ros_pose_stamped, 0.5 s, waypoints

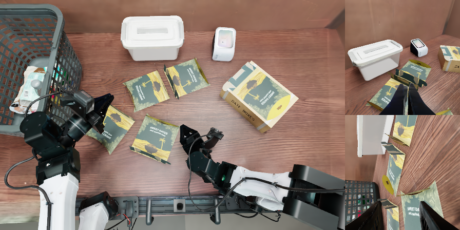R 239 -32 85, 86 32 -40, -30 -32 -90, 41. L 306 189 265, 74 -66 -14, -66 -75 2, 0. Camera 60 29 792, 33 -3 -94, -8 -100 0
right_pose: {position: {x: 0.2394, y: -0.0321, z: 0.0853}, orientation: {x: -0.731, y: 0.409, z: -0.355, w: 0.415}}
right_gripper: {position: 0.0407}
left_pose: {position: {x: 0.3062, y: 0.1889, z: 0.2652}, orientation: {x: 0.709, y: -0.263, z: 0.610, w: 0.238}}
left_gripper: {position: 0.0000}

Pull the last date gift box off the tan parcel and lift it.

right_pose: {position: {x: 0.3007, y: -0.0830, z: 0.0722}, orientation: {x: -0.587, y: 0.544, z: -0.459, w: 0.384}}
right_gripper: {position: 0.0422}
left_pose: {position: {x: 0.3062, y: 0.1890, z: 0.2649}, orientation: {x: 0.709, y: -0.263, z: 0.610, w: 0.238}}
